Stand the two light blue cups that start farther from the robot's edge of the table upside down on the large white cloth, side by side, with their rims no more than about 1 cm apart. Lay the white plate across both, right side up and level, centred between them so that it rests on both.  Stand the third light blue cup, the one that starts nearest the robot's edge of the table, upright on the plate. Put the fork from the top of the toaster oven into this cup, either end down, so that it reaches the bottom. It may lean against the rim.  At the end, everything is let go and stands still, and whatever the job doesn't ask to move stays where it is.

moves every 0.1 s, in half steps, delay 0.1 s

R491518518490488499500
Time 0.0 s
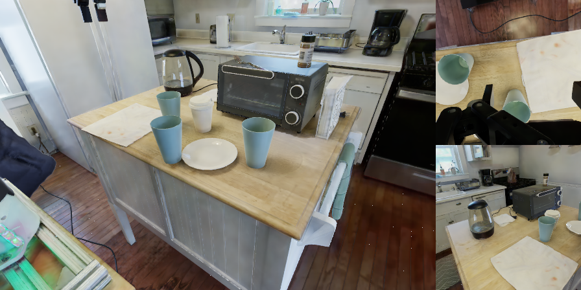C532 R425509413499600493423504564087e375438310

R481536536479478499500
R473562563465460498500
R472578585454450498500
R479592605446442498500
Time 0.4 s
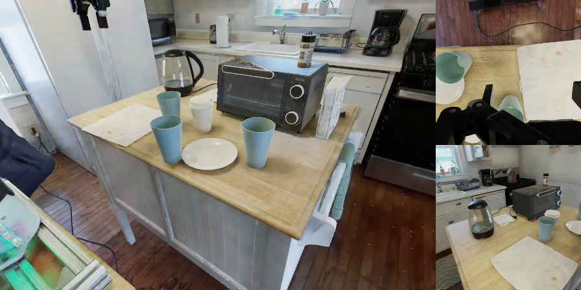C532 R421515417502599485417510554087e378437317

R488598617441438500500
R503604622436436501500
R514604626436436501500
R530608625436436501500
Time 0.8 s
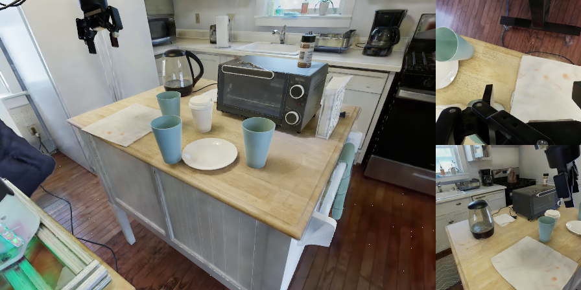C532 R418531430514591460405523520087e390440343

R540608620438436501500
R554612611438438501500
R562612601439438499500
R572614585439440499500
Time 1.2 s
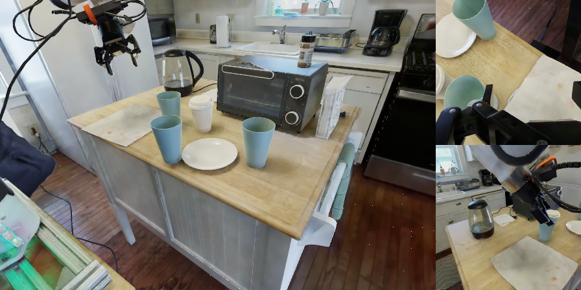C532 R423549444533574442406525478087e398456373

R578614573439440497500
R582610555441442498500
R583604540444444497500
R575586527450450497500
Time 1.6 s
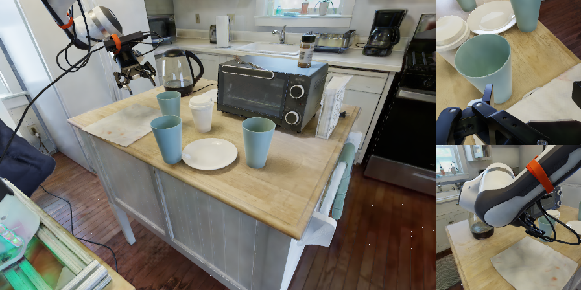C532 R434568453554555437419514443087e398476391

R567570520456456497500
R545536518473472499500
R527512520485484499500
R516494521496492501500
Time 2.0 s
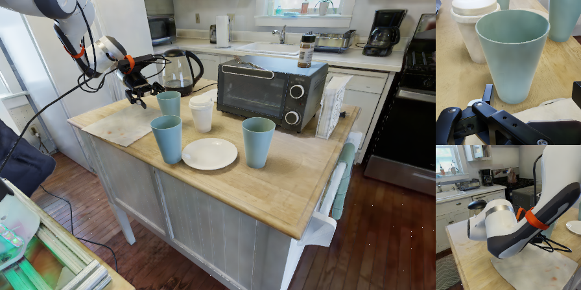C532 R443581453567541438432500426087e398487397

R510486520
R508486518
R507488515
R507492511
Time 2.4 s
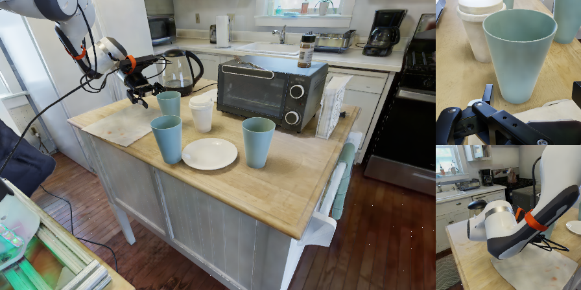C532 R444580454568541439434499425087e398488397

R504496508
R503500503
hold
hold
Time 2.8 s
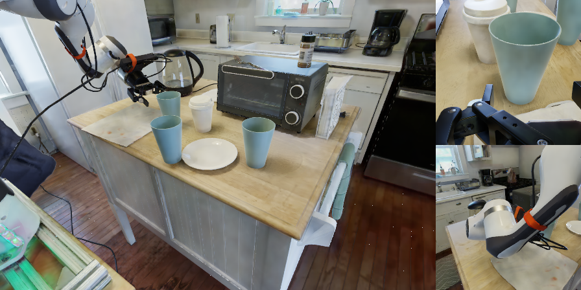C532 R444579455569540440434499425087e397488397

hold
R513510492
R526516482
R544526467
R557534453
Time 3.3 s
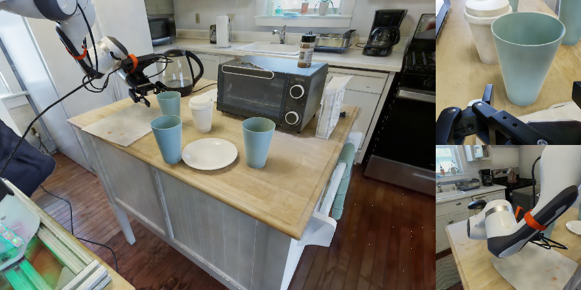C532 R446580455569540440435500424087e398488397

R563536442
R561532437
R548522443
R533512450
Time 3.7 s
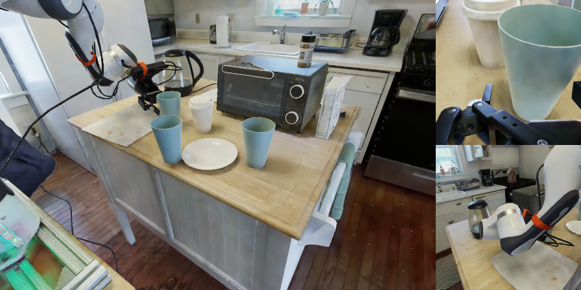C532 R456587449569539439435498424087e402488397

R515500465
R502494475
R496490482505500498500
R495490483505500498500
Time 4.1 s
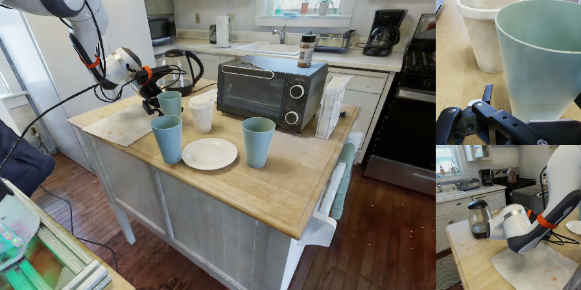C532 R460589446569539439435497424087e404487396

R495490483505502498460
R495492483505502498460
R495494485504502499460
R496496488502500501460
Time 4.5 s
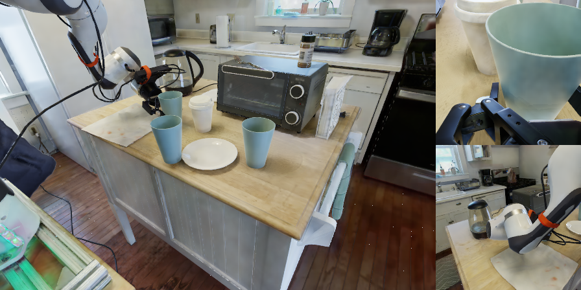C532 R459588445569539440435499424073e404486395

R499498491502500501460
R499500496502502501460
R496488501504500506460
R494476506507500511490
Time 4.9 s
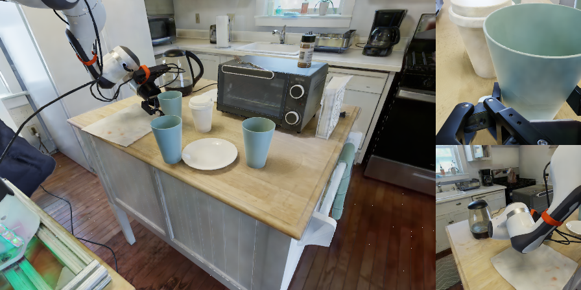C532 R459587444569540440435500424071e404483394

R485454512515498522490
R477436517522496533490
R464424523531494549490
R455414526538492560490
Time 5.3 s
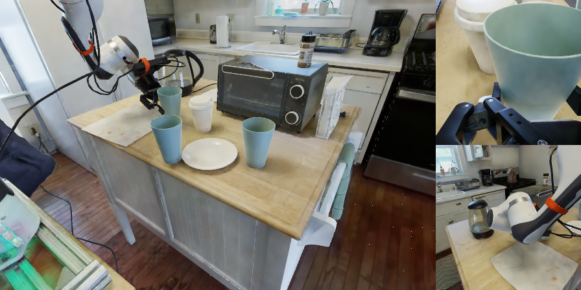C532 R457583447565552445435501424071e406475388

R444420531542490568490
R437428535545490569490
R429456538545488569490
R425478543545488569490
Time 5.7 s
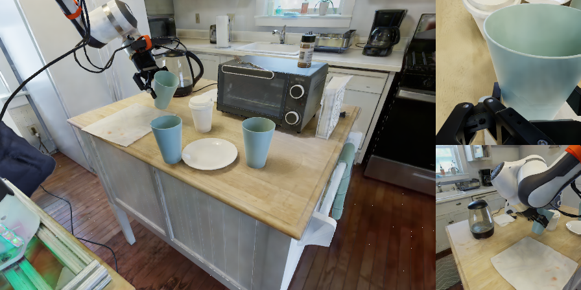C532 R449571454544582464438499422071e409459374

R426514546547486570490
R430538547547486570490
R445562540548486568490
R456576535546488567490
